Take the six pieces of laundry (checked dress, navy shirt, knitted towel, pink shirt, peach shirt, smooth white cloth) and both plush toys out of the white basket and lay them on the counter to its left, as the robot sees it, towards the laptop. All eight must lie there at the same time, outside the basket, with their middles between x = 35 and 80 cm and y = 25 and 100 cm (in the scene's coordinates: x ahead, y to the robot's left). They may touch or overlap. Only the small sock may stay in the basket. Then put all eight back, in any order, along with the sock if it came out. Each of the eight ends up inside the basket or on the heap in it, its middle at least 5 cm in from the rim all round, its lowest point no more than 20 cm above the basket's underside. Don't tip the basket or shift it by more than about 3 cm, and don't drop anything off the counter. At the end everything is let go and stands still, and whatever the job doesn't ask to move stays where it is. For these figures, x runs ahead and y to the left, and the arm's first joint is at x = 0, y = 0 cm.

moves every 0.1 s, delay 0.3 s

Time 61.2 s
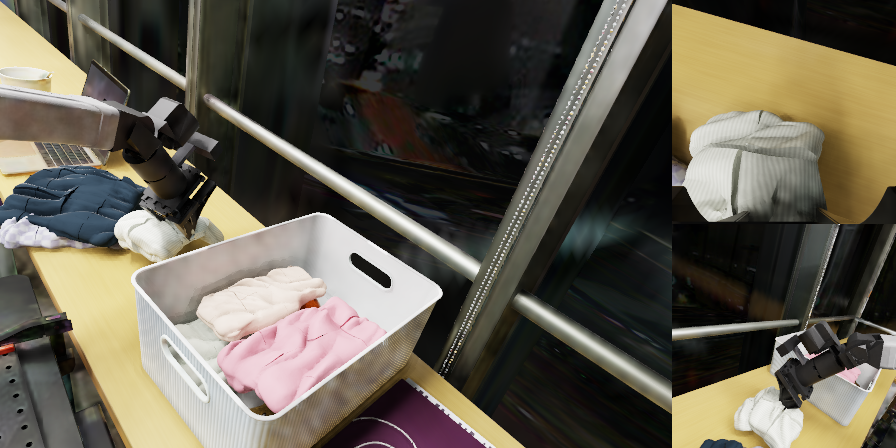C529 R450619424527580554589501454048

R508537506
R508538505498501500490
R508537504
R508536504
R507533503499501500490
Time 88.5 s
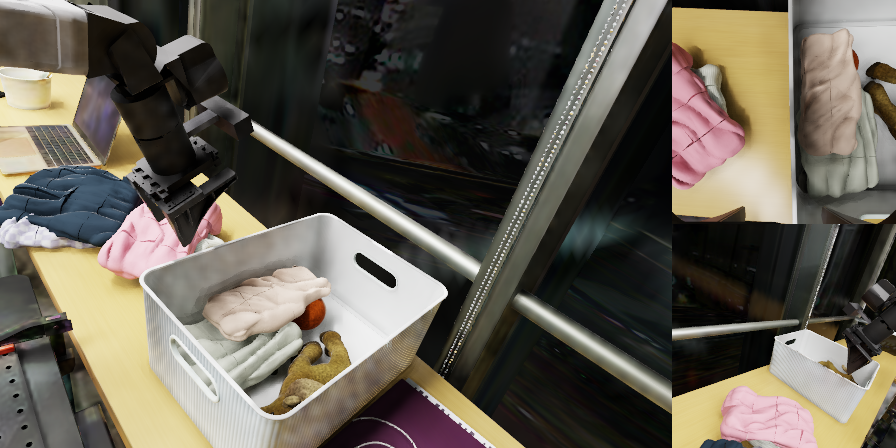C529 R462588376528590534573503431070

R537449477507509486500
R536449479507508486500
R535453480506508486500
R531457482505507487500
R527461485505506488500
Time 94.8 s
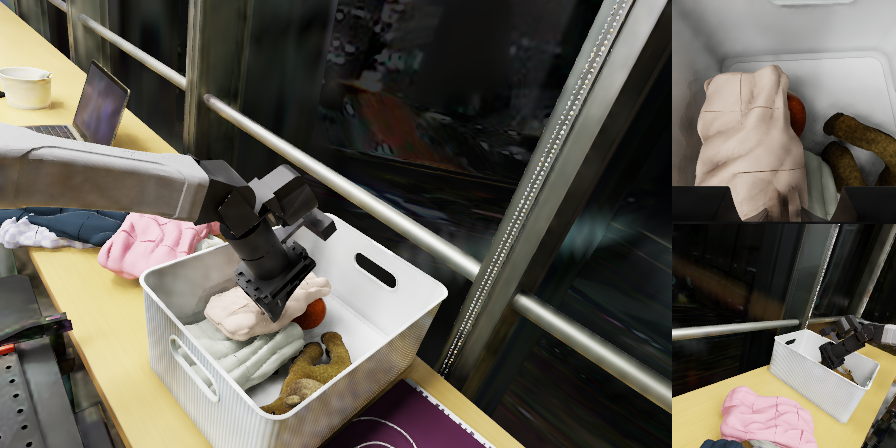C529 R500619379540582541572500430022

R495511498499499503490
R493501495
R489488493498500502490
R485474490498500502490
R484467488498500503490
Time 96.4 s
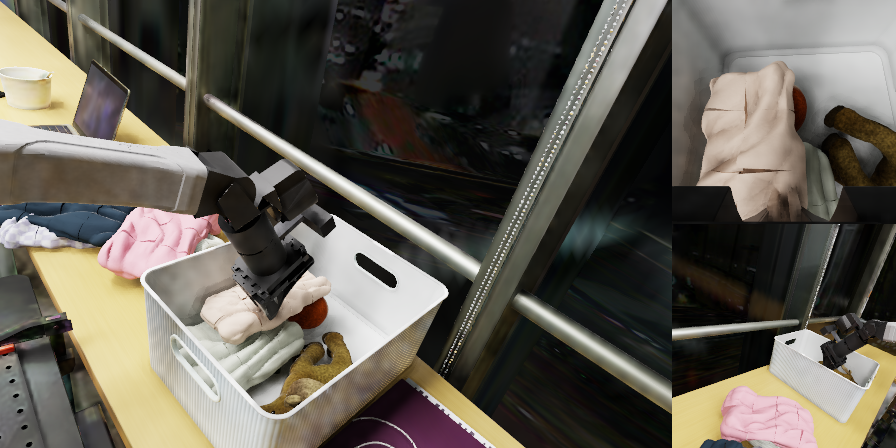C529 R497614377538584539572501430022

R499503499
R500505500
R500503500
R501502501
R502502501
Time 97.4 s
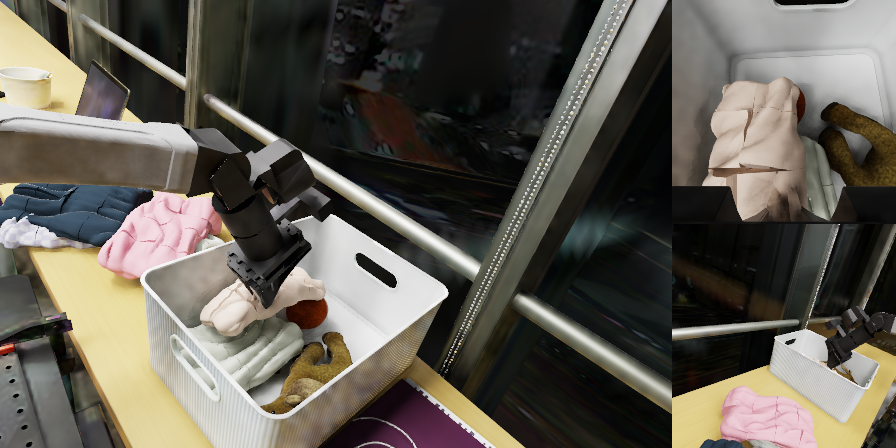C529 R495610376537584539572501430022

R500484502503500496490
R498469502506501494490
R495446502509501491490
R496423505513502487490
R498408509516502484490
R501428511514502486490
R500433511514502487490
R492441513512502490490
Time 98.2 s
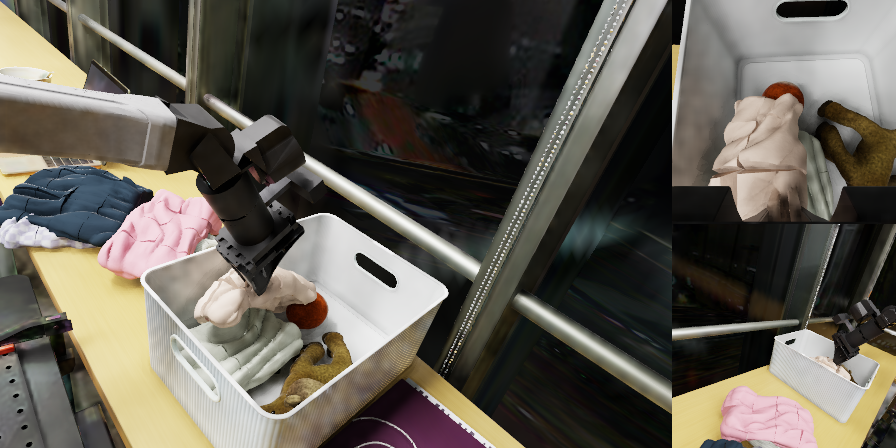C529 R492595374542580543571500430022

R483441515512501491490
R469440526512498491490
R458439534512495491490
R457452537511494493490
R460469536508494495490
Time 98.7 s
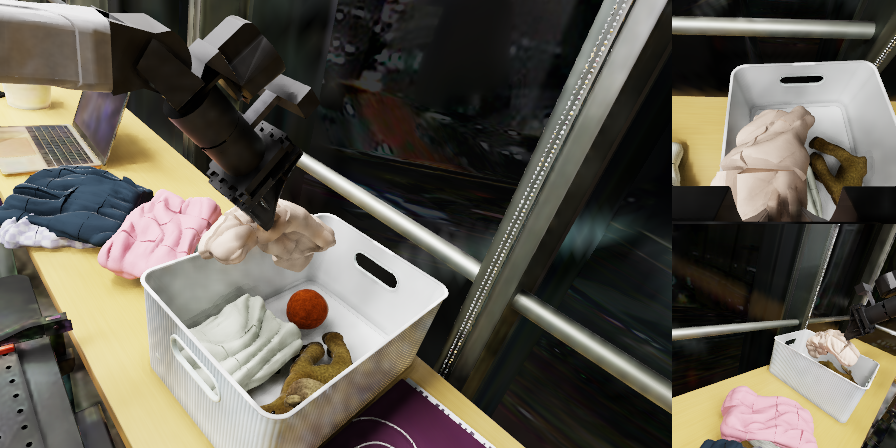C529 R489572377552568552572499430022

R466484532506495497490
R479494523504498499490
R480496522504498499490
R477493524504498498490
R471493528504497498490
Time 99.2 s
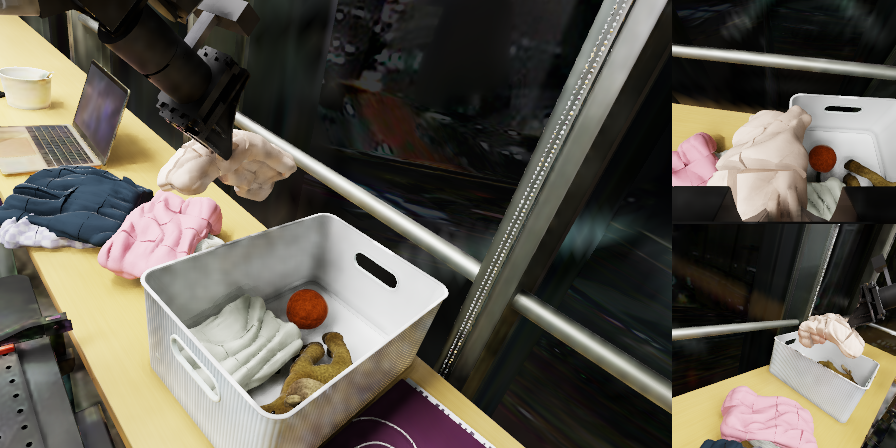C529 R471560390548561563580499440022

R476490524505497498490
R472489527506496498490
R472488527506496498490
R470488529506496498490
R478487523506498498490
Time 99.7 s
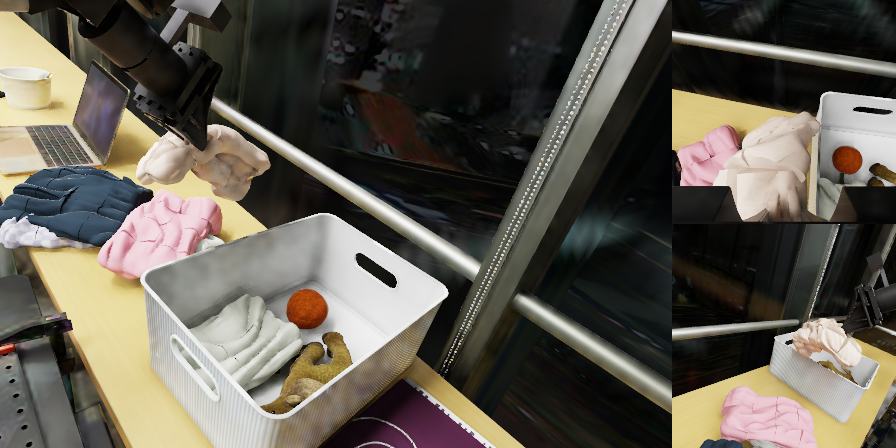C529 R460561398542562566584499446022

R476488526506497498490
R474489528506496498490
R470490533506496498490
R478491528506497499490
R477495531505497499490
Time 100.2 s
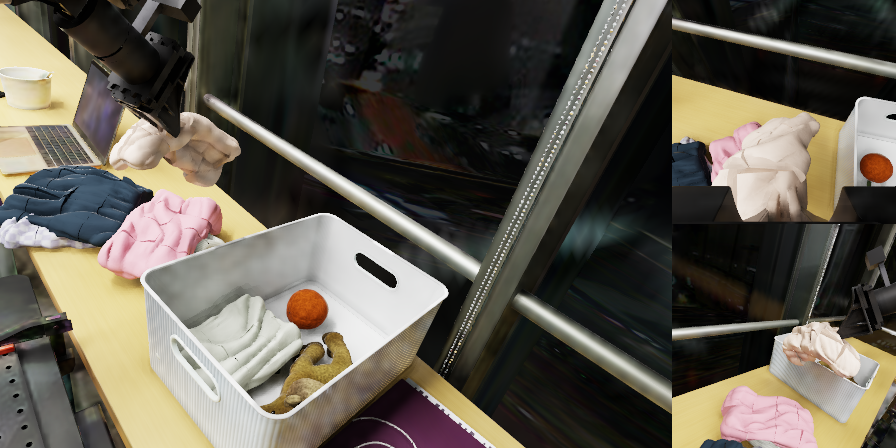C529 R449562406537563569589499454022

R478502533504497500490
R476510536503496500490
R483516530
R480526532500497502490
R481528533500497502490
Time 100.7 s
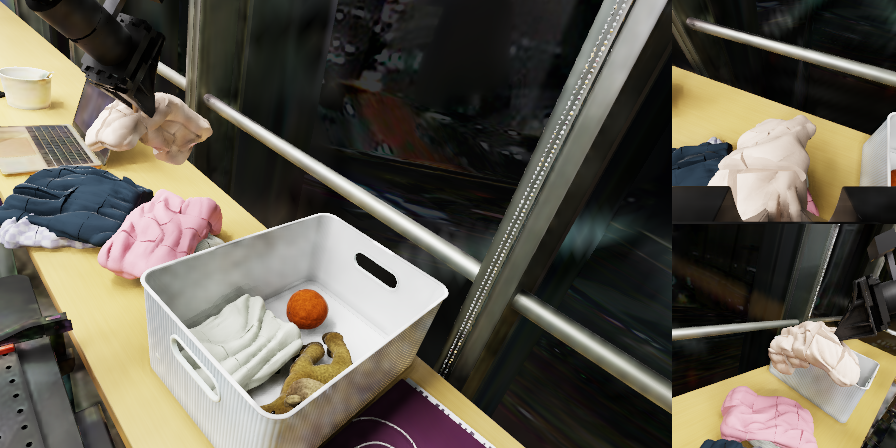C529 R437559414532560574592499461022

R478531537500497502490
R484524532
R484525533502498501490
R485526533502498501490
R483531535502498501490
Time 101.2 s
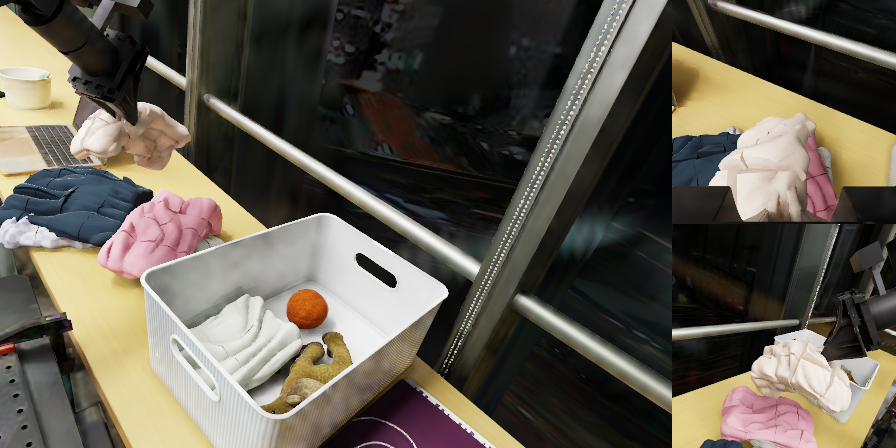C529 R427569421524565572595499469022

R488527531
R485531530501499501490
R484532532501498501490
R482535535501498501490
R486529530
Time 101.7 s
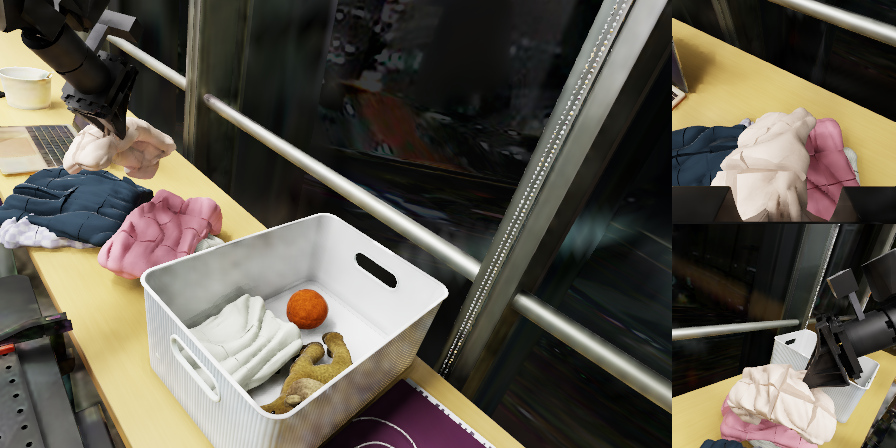C529 R419579427519569570597499474021

R485533528500499501490
R486535527500499501490
R485539529499498501490
R488535523
R491541515496500502490
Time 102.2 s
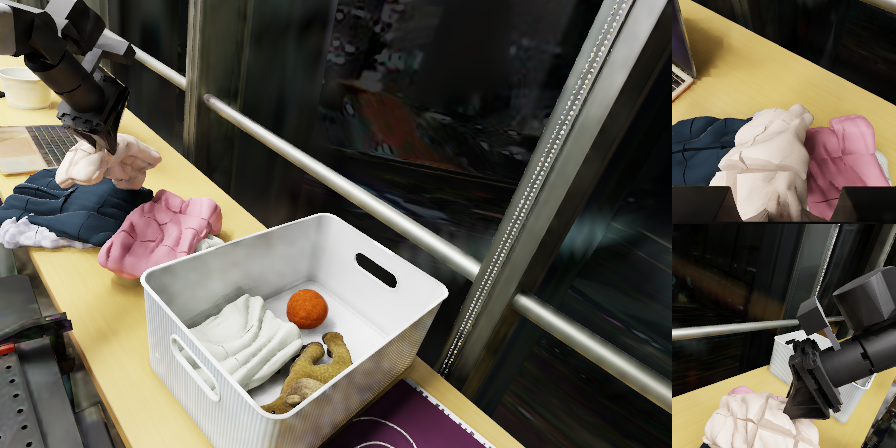C529 R413589435515571569598499480021

R495543507494501502490
R498544505493502502490
R498542503493502502490
R499541500493502502490
R499538496493502502490
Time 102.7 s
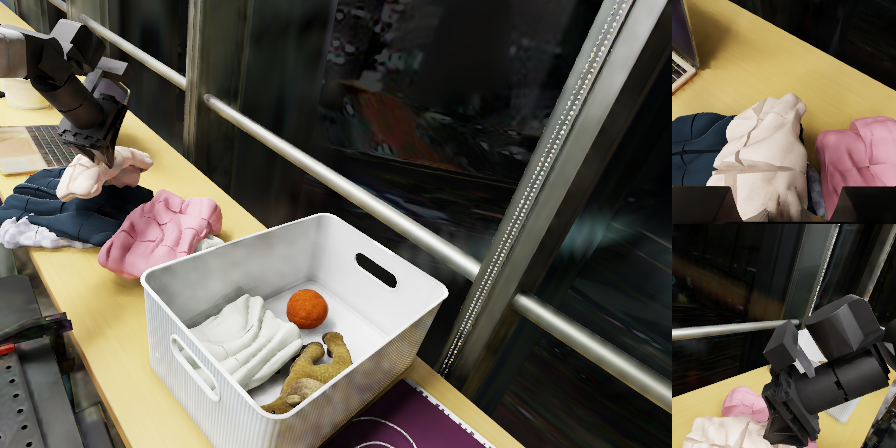C529 R410600439512574566598500482021

R499535496493502502490
R499536496493502502490
R499538496492502502490
R499538495492502503490
R500536495492502502490
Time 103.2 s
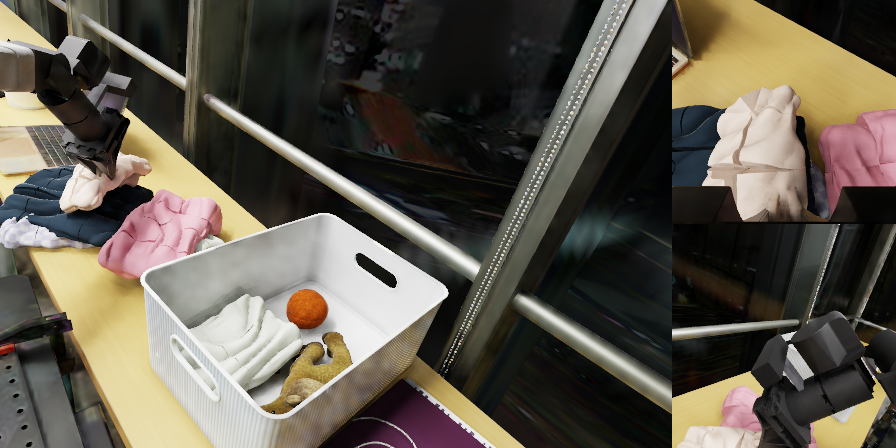C529 R410605439512576564598500482021

R500534494492502502490
R500532494493503502490
R500530494493503502490
R500529494494502502490
R500529494494503502490
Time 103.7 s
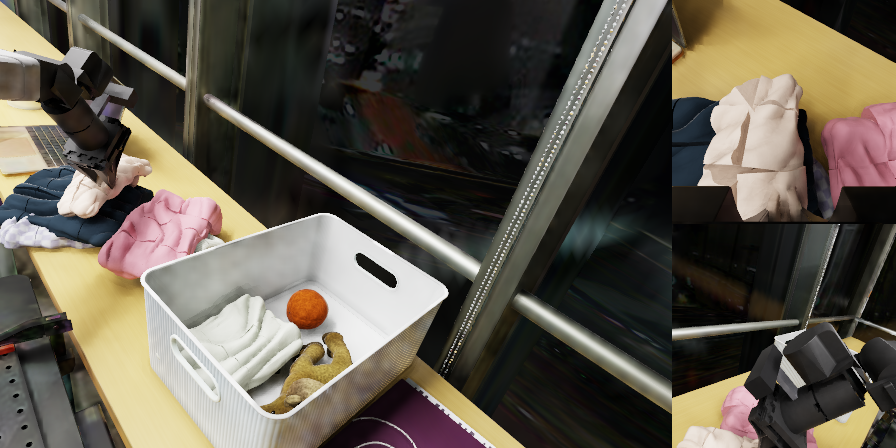C529 R410609439511578562598500482021

R500529494494503502490
R500529494494503502490
R500529494494502502490
R500527494494502502490
R500522495495502501490
R500512496497502501490
R501502498
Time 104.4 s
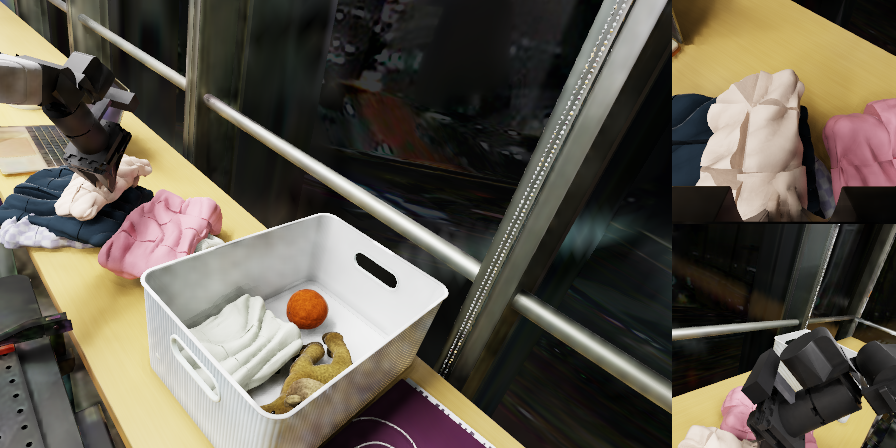C529 R409613439511580560598500482021

R501498499
R501498500
R501498500
R501498500
R501498500
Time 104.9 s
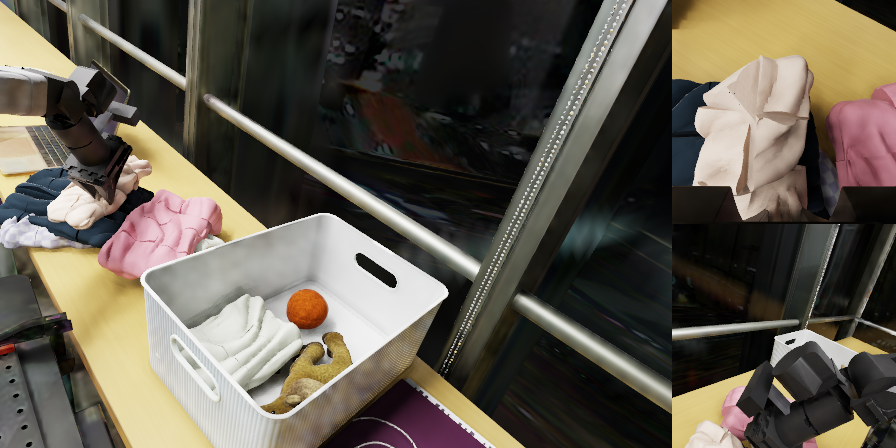C529 R409617438511581557598501480021

R501498500
R501498500
R500498500
R501498500
R500498500
R501498500500499500524
R500498500500499500524
R500498500500499500523
R498497502
R496497504
R496497504
R497497504
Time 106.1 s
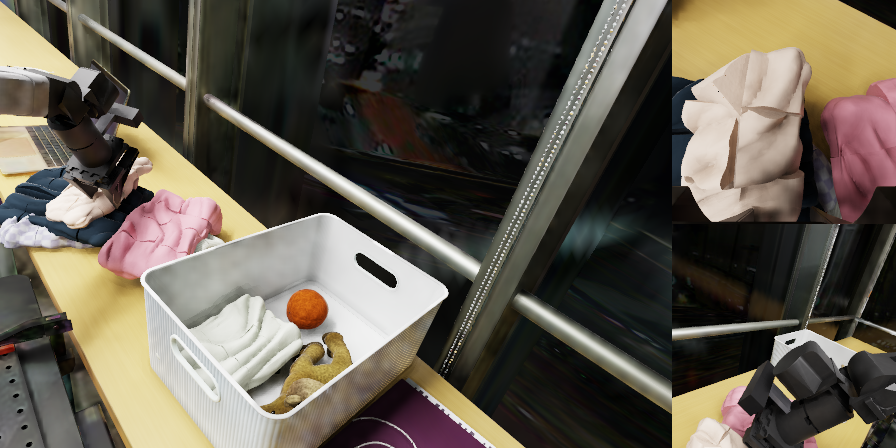C529 R410617437512582556598500479046

R495486496
R495477489
R493464479
R493447475504500499500
R500430475506501498500
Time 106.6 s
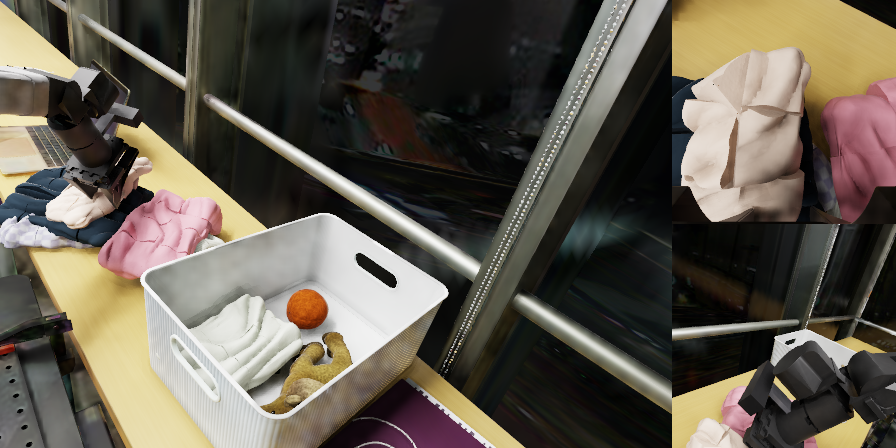C529 R410618435512583554598500479045

R508422476507503498500
R521424472505506499500
R533434460500509500500
R540452454497511501500
R540462455497511501500
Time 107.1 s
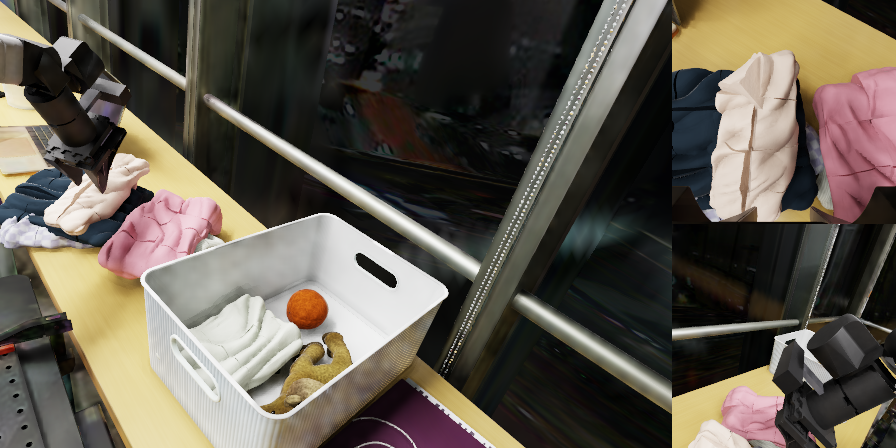C529 R409599427513581557598500478045

R534465457498510501500
R520471468499507500500
R518476468500507500507
R521481465499508500507
R528484459499510501500
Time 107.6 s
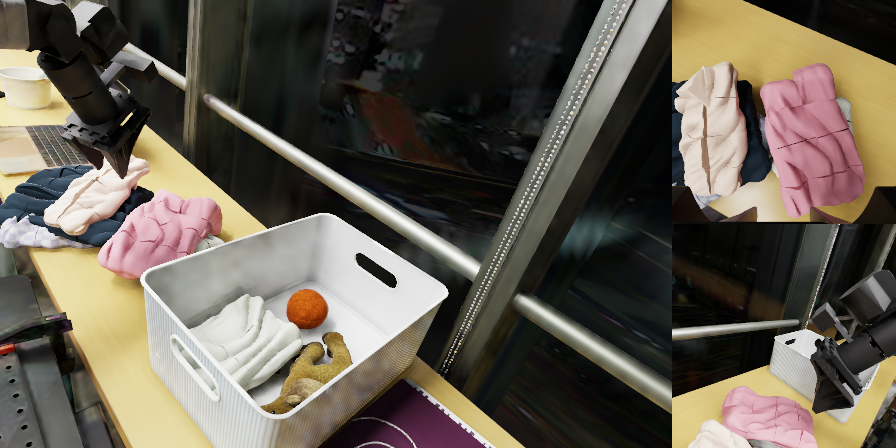C529 R426587414519583553594500465045

R527484466500509500500
R528484465500510500500
R525483465501510500500
R526484462500510500500
R522484467501509500500
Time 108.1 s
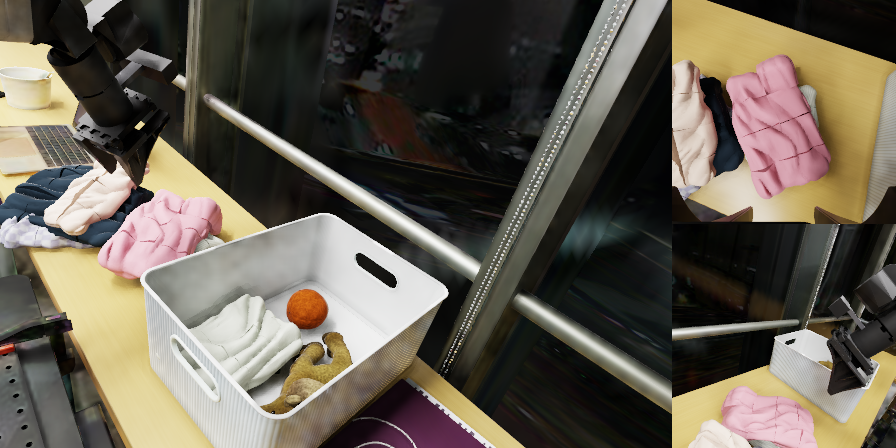C529 R436584404524583550590500456053

R525483467501509500507
R524484465500510500507
R526485462500511500505
R520486466500509500500
R521486464500509500500
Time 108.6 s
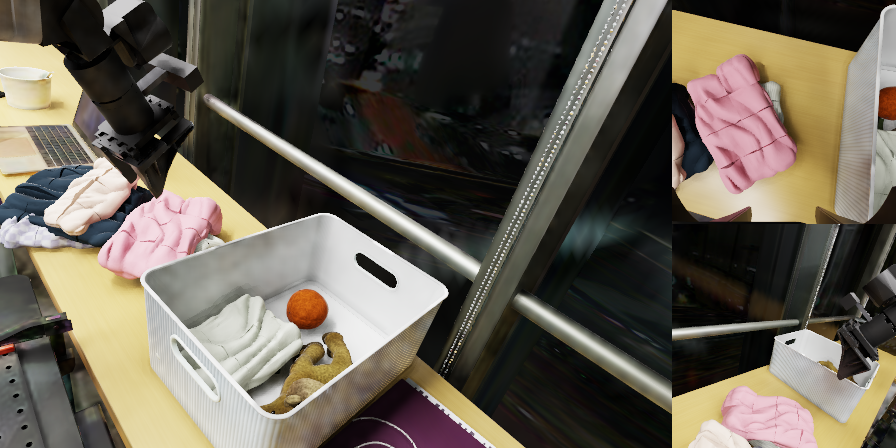C529 R447582394530583547584500446061

R522485464500509500500
R525485460500510501500
R519486465500509501500
R520484466500509500507
R521481467500509499507
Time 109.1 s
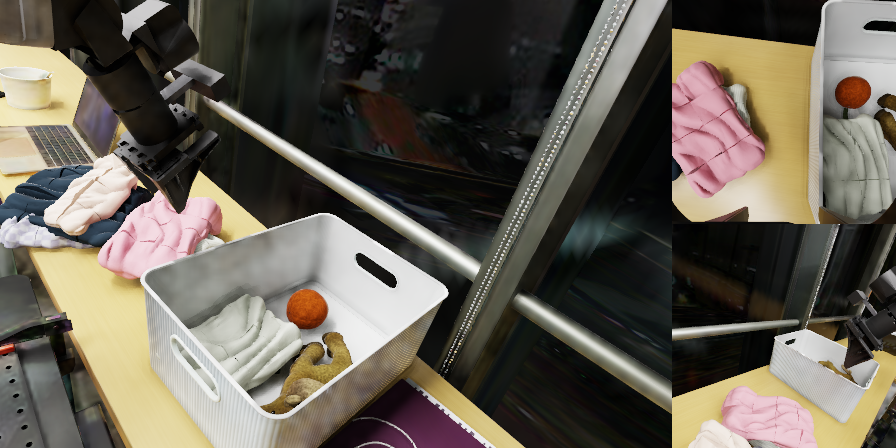C529 R459581383535584542577500436061

R524479466501509499505
R522478471502508498500
R523481471501508499500
R520486473500507500500
R519488475500507500500
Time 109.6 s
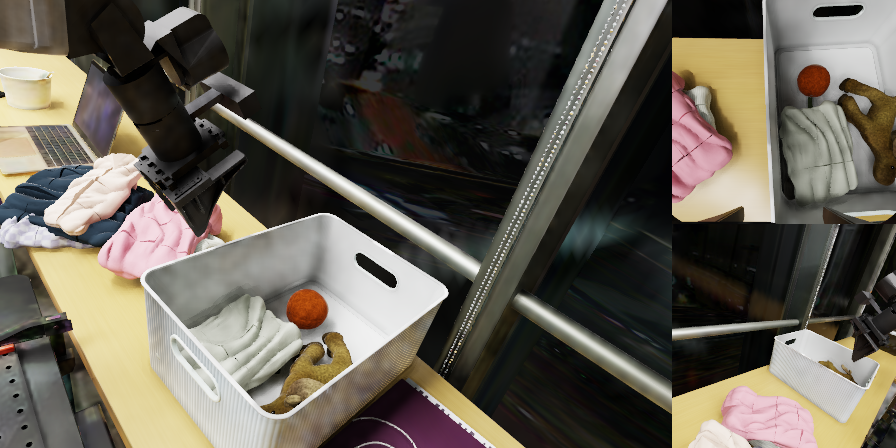C529 R470578372539584537568500427068

R518496477499506501500
R513504480498505503500
R510506484497504504505
R507507486497503503505
R506506488498503503500
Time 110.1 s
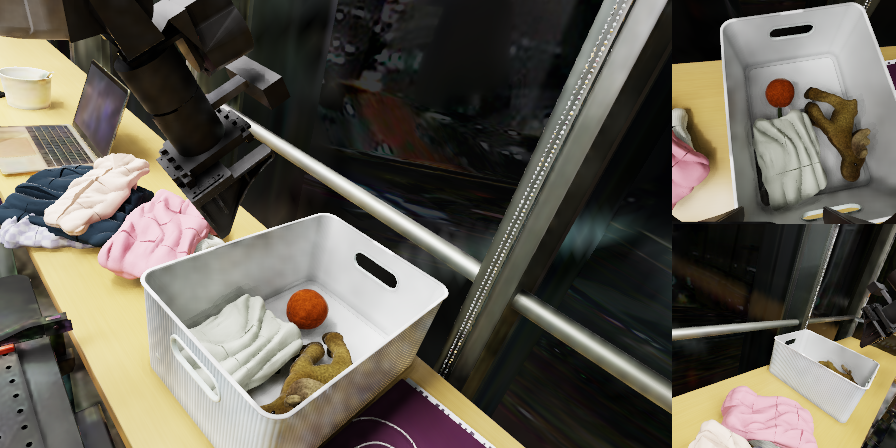C529 R478572363545582535561500421068

R506505488498503503500
R507504488498503503500
R507504488498503502500
R506505488498503502500
R503505490498502503500
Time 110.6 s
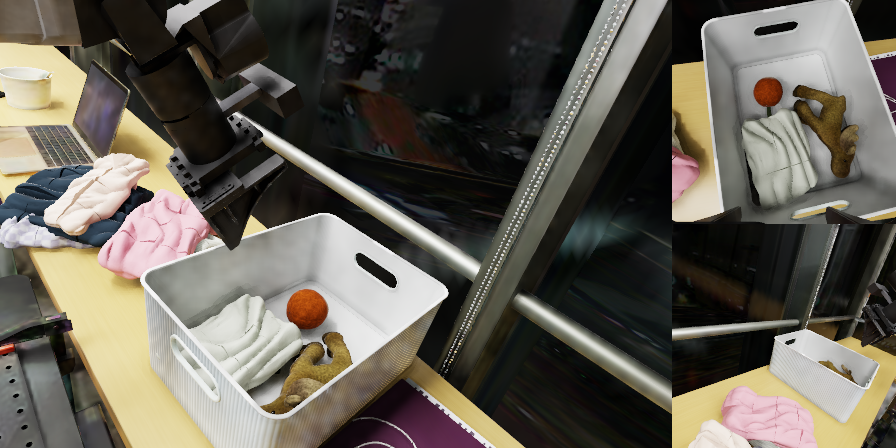C529 R482572360546583533558500419073

R502505493499501502500
R501505494
R500506495
R500506495
R500506495
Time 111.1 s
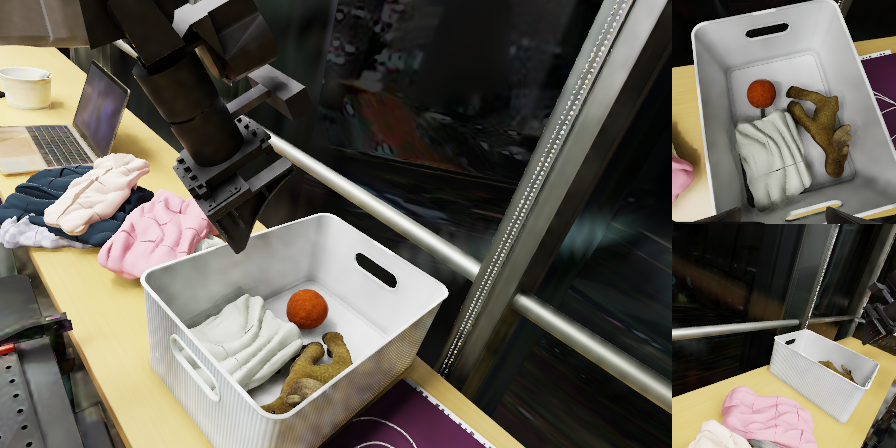C529 R483572359546583532557500418073

R500506495
R499506496
R499504498
hold
hold
hold
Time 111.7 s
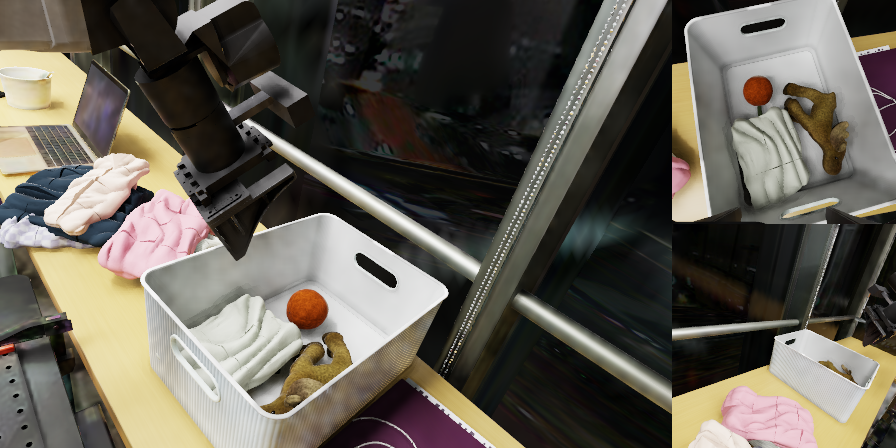C529 R483573357545584531556500417073

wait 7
R504513503499498501500
R508527505497495502500
R510533506497495502500
R514545508496493502500
R518550510496493502500
R521550512497492500500
R520538511499494499500
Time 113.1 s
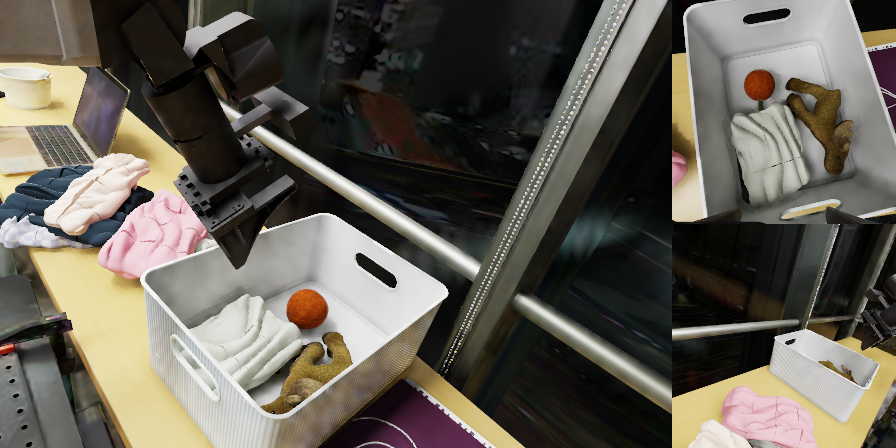C529 R483580358541586530560499420073

R520537510499493498500
R521537510499493498500
R523543511498492498500
R519538509499494499500
R520537510499493499500
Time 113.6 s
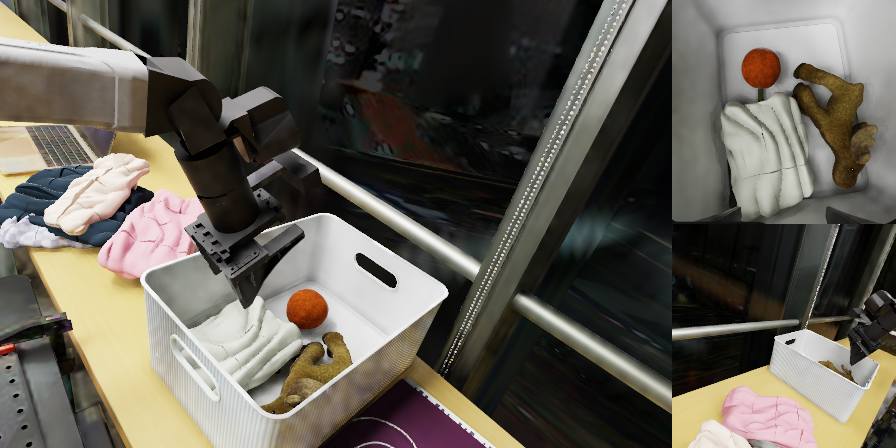C529 R487595360535589529567498426073

R522533511500493497500
R526534513500493496500
R522526512501494496500
R520529510500496497500
R517532508500497497500
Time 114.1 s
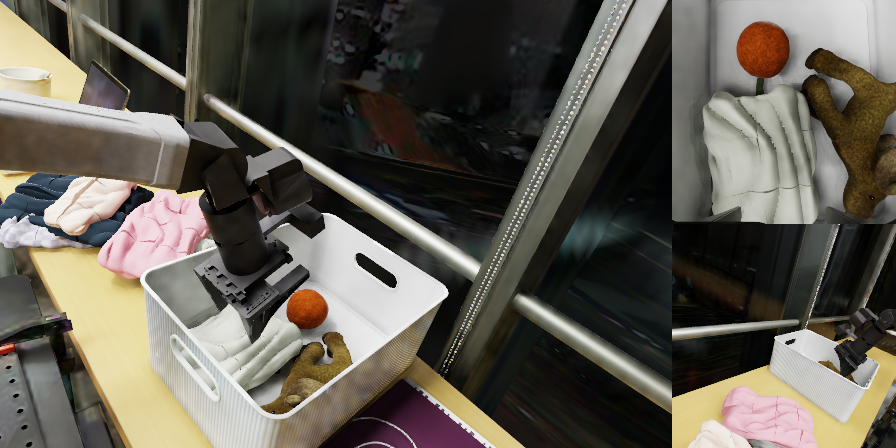C529 R490612362528592527574497433073

R517526508501498497500
R514529506500499498500
R513530506
R513529506500500497500
R513529507500500497500
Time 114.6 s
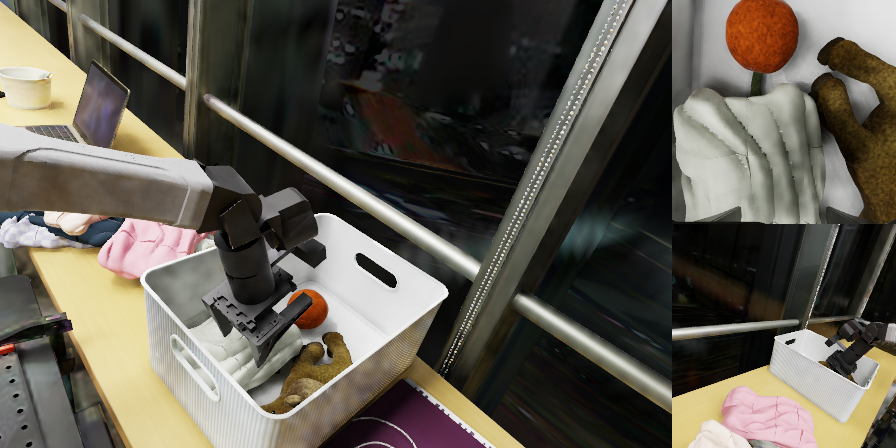C529 R492625363523594525577498436073

R512528507500500498460
R509526507501500498460
R504522509502499499460
R501523510502499500460
R499526513502498500467
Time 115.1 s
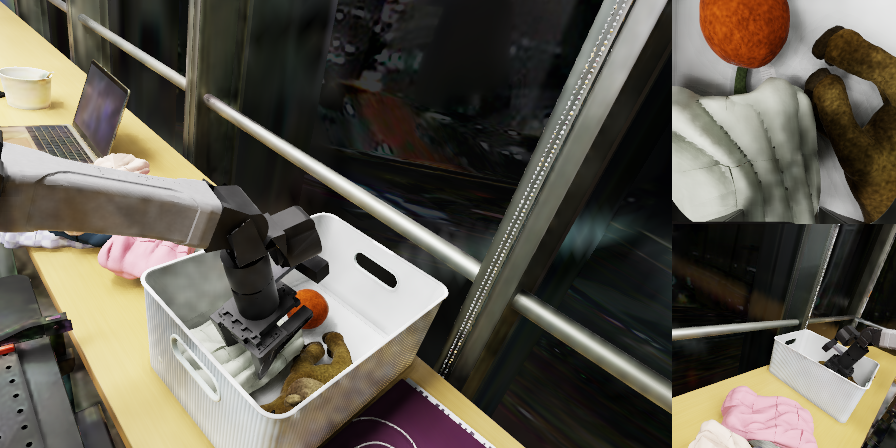C529 R495628361525594523576495435041

R499525512502498500467
R501526510502499500468
R501520509502499500470
R496513509502499501487
R498498507502500500489
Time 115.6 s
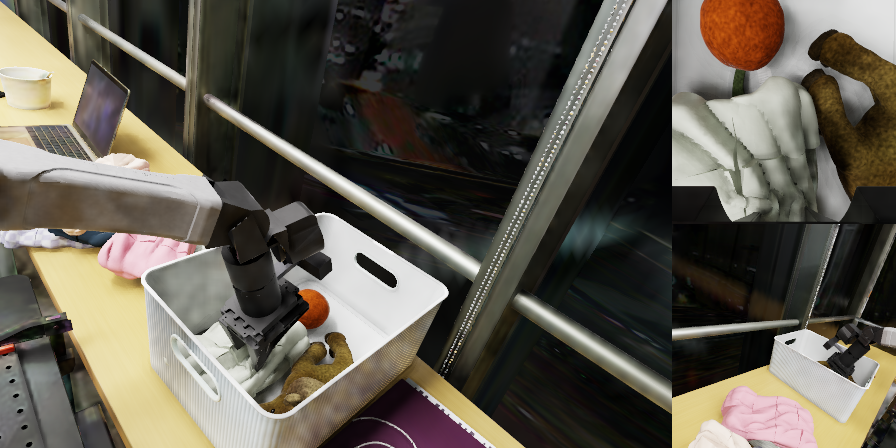C529 R497626361527593524576494436013

R498484507503500499489
R498477507504500498489
R498470507504500498490
R498471507504500498490
R499473506503500497490
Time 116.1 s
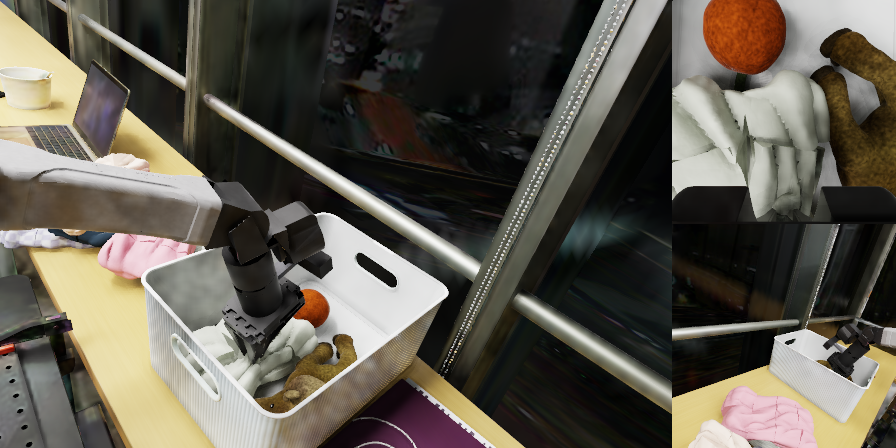C529 R496626362527593524577495436011

R500473506503501497490
R500473505503501497490
R501473505503501497490
R501473505502501496490
R501475505502501496490
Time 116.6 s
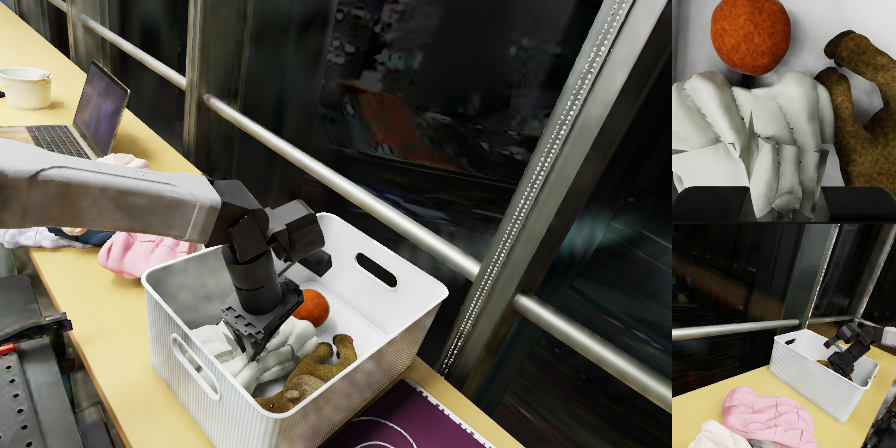C529 R495626362526593526577496437011

R502481504502501497490
R501491503
R500499502
R499503501
R500503501
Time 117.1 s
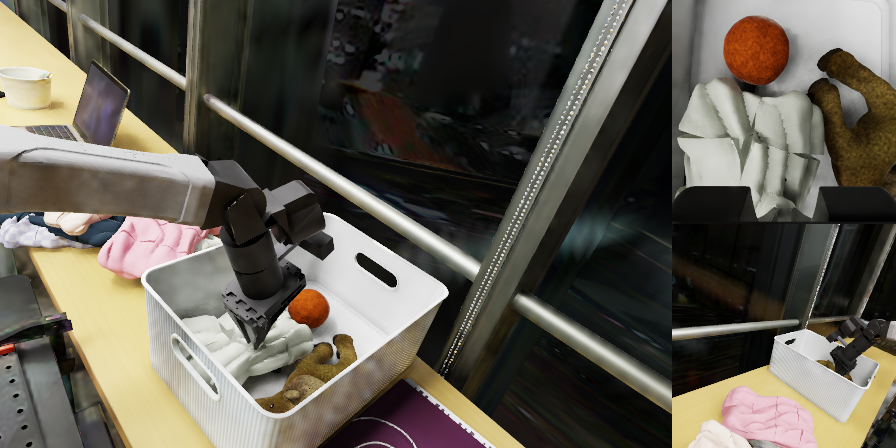C529 R496618363529592528577496436010

R501503501
R501503500
R501503500
R501504500
R501504500
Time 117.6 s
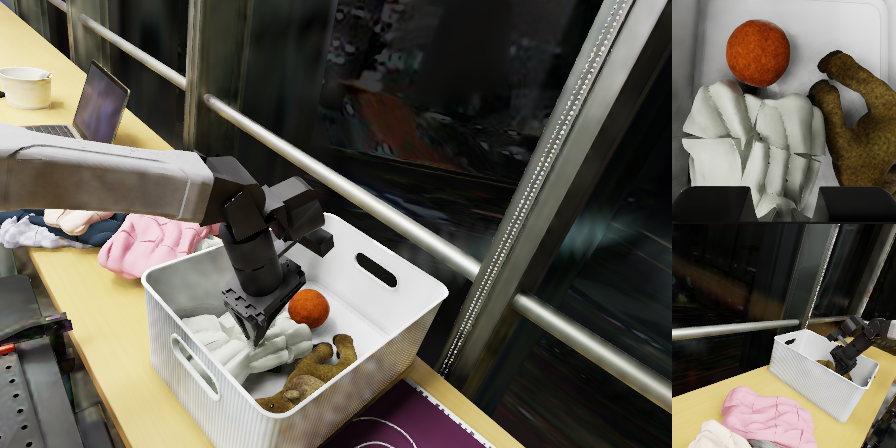C529 R496618364528592528577496436010

R501504500
R500504500
R500504500
R500504500
R500504500
R500503500
R500503500
R500503500
R500503500
R500488501502501498490
R499473502505502495490
R498451504509503492490
R498426506513503487490
R505428509513502486490
R506420512515502484490
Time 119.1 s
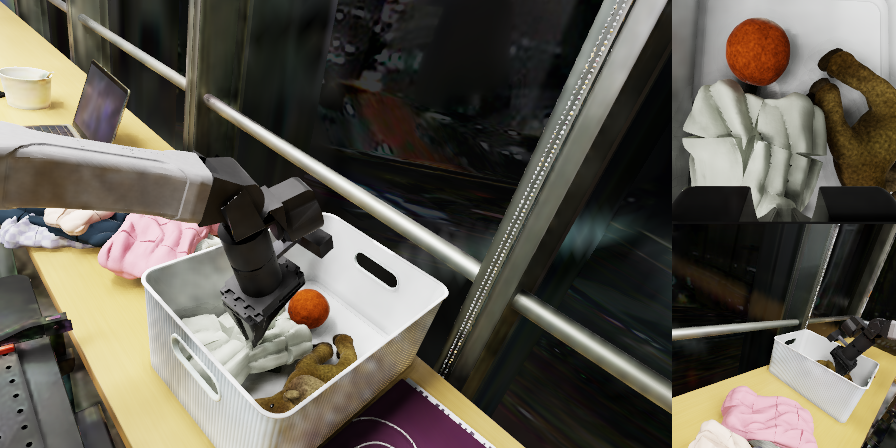C529 R494618362528592528576497435010

R506421512515503484490
R499422510515503485490
R496417510516503485490
R489416515517501485490
R484415521517500485490
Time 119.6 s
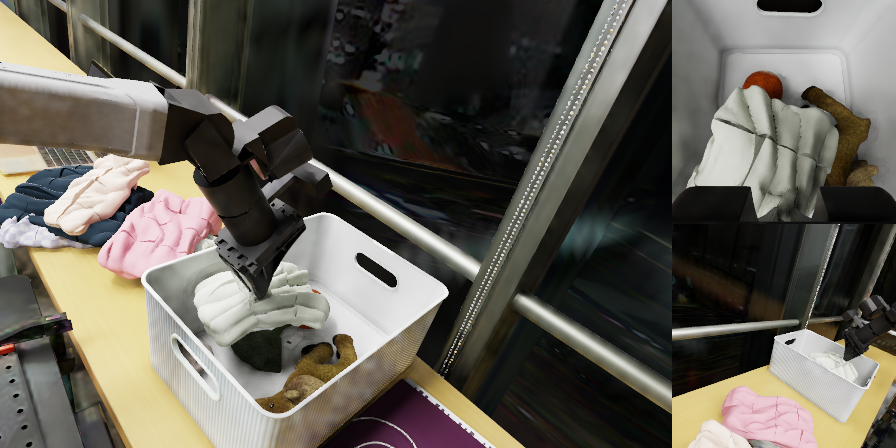C529 R494593365543582538572494431010

R477432526514497488490
R472449529512496491490
R471462528509495493490
R480476517506497495490
R481481516505497496490
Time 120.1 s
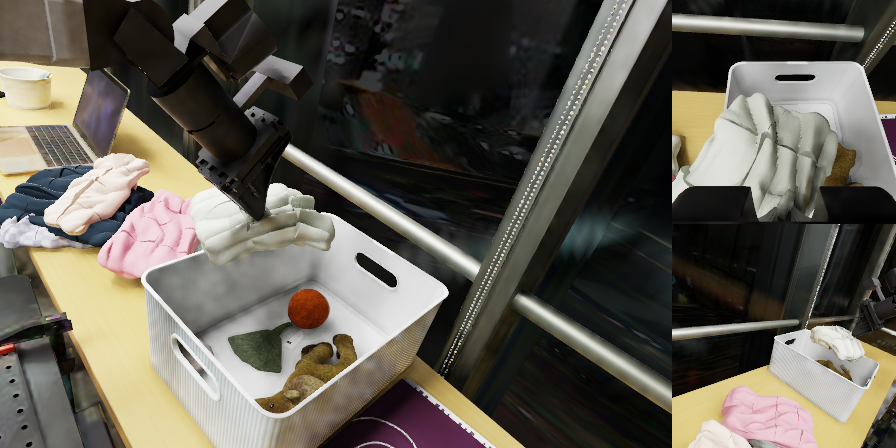C529 R487567374553567551572495431010

R477482519505496496490
R472481523505495496491
R478478517506497495491
R476477520506496495491
R477478519506496495491
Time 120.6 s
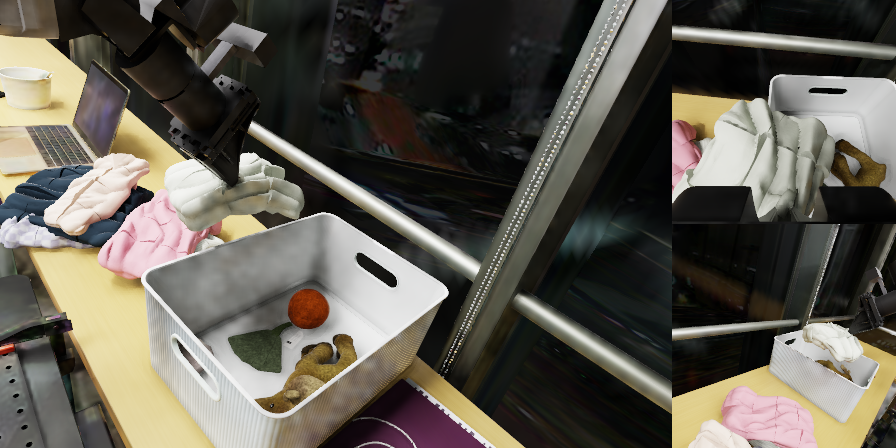C529 R476566383548567557577498437010

R474479522506496495491
R482481515505498495491
R478482518505497495491
R477482520505496495491
R474482523505496496491
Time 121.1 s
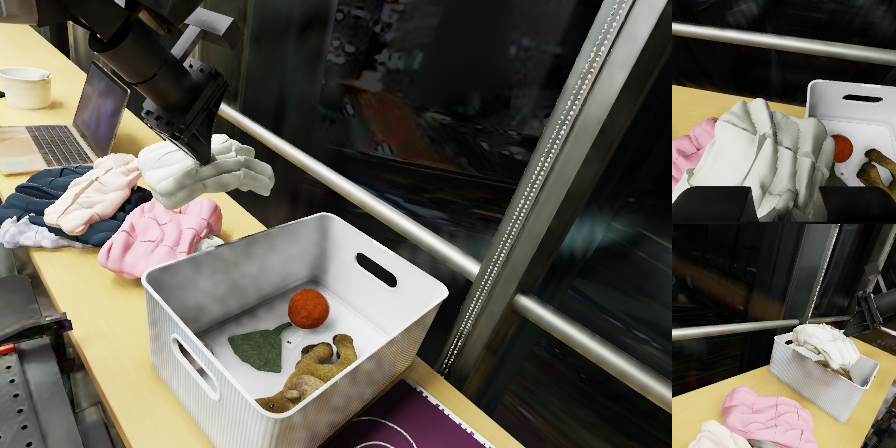C529 R464565394543565562583499444010

R481482516505497496491
R480482518505497496491
R480482521505497496491
R477482525506496496491
R484482520506497496491
